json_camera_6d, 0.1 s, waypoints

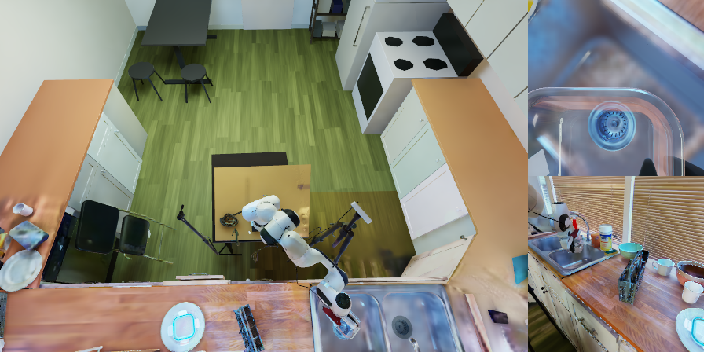R 420 782 1401, 17 62 77, -65 -51 56, 9. Camera 1701, 0 -48 -88
{"arm": {"position": [0.420, 0.782, 1.401], "rotation": [-0.739, 0.595, -0.316, -0.651, -0.511, 0.561], "gripper": 0.009}}

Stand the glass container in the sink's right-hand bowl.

{"arm": {"position": [0.453, 0.818, 1.422], "rotation": [-0.736, 0.594, -0.325, -0.659, -0.522, 0.541], "gripper": 0.000}}
